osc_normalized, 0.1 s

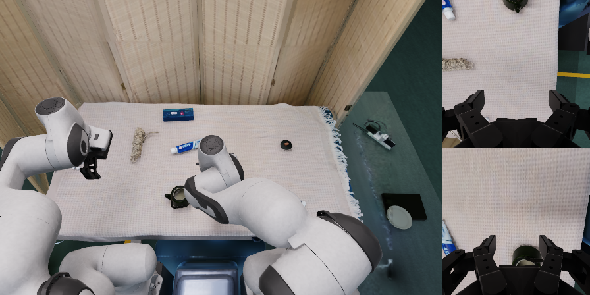R 347 -26 201, 16 1 -99, -99 -2 -16, 58. L 330 365 328, 4 -1 -100, -100 2 -4, 85. Camera -123 -46 1156, 54 -1 -84, 1 -100 2

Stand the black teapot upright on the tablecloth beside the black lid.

[0.004, 0.081, -0.044, 0.002, -0.009, 0.000, -0.37, 0.000, 0.000, 0.000, 0.000, 0.000, 0.000, -1.00]
